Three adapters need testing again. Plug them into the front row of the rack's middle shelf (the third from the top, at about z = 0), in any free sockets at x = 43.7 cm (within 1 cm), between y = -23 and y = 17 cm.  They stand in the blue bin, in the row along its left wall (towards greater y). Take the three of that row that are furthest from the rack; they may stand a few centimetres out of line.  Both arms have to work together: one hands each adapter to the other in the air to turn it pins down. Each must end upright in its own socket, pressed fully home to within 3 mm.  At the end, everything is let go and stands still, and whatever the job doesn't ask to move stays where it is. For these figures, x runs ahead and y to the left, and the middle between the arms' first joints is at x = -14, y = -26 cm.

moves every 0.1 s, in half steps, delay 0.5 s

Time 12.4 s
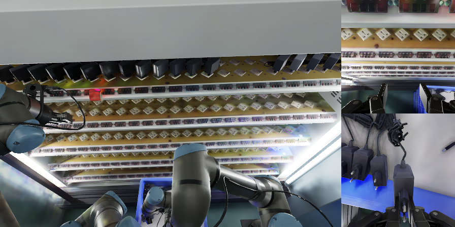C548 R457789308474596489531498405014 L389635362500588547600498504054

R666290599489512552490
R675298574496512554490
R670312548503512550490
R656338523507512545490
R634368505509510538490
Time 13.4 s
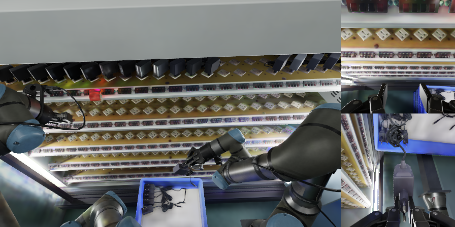C548 R515709348420557481520494402014 L389635362500588547600498504054

hold
hold
hold
hold
hold
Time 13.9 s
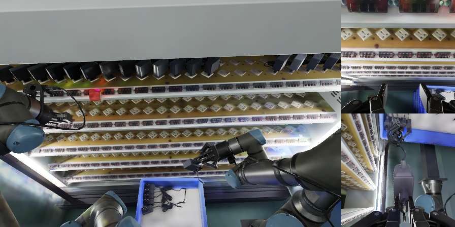C548 R526698348414548485517501401014 L389635362500588547600498504054

L507504507503502500500
L523516525506512500500
L551534551513524499500
L584550572518536499500
L617564580524544499500
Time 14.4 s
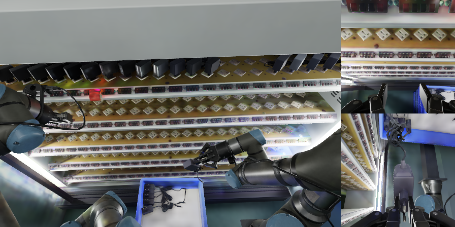C548 R526699348414548485517500401014 L389635362500588547600498504054

L649572573527552499500
L674576556530556497500
L689576533528558495500
L691572507527556494500
L682564482524552494500
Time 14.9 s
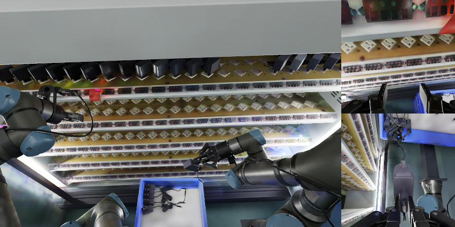C548 R526699348414548485517500401014 L399641371508584554599498488054

L658552466521544494500
L623540464517536495500
L577526474510522496500
L534512487504510499500
L510504496
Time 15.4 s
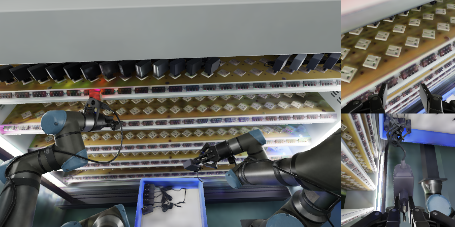C548 R526699348414548485517500401014 L439658380536570562585503447054

hold
hold
hold
hold
L508506500501502499500
